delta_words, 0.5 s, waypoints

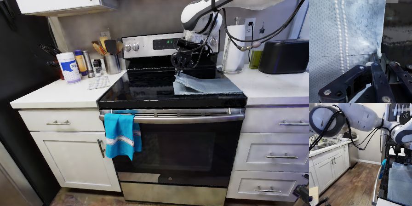R 112 238 825, -34 94 4, -93 -34 11, 9. Camera 325, -3 45 89, 100 8 0

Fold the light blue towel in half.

R left 23 down 55 away 11 tipleft 2 close 9
